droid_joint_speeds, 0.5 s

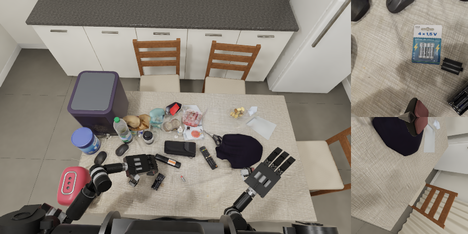R joints 96 -77 -132 -110 -91 86 64, 358 -476 277, 94 2 -33, 2 -100 0, 117, tips -37 84 167, 68 210 227, 65 238 202, 64 257 170. L joints 65 72 122 101 122 64 37, 325 217 112, -63 -43 -65, -76 16 63, 110, tips -32 -93 163, 37 -211 208, 31 -236 182, 31 -255 151. Camera 79 -17 1371, 47 1 -88, 3 -100 0

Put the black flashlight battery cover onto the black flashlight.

[0.00, 0.00, 0.00, 0.00, 0.00, 0.00, 0.00, 0.00, 0.000, 0.000, 0.000, 0.000, 0.000, 0.000, 0.000, 0.000, 0.000, 0.000, 0.000, 0.000, 0.17, 0.10, -0.04, 0.07, 0.37, -0.10, -0.20, 0.09, 0.000, 0.000, 0.000, 0.000, 0.000, 0.000, 0.000, 0.000, 0.000, 0.000, 0.000, 0.000]
